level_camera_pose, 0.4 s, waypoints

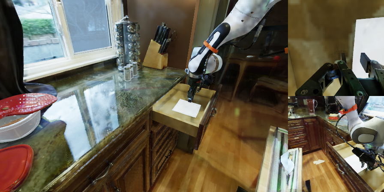R 321 468 795, 0 100 0, -56 0 -83, 36. Camera 338, 0 48 87, 100 0 0
R580617449500600500444500417036

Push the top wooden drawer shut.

R582607448500600500444500417035
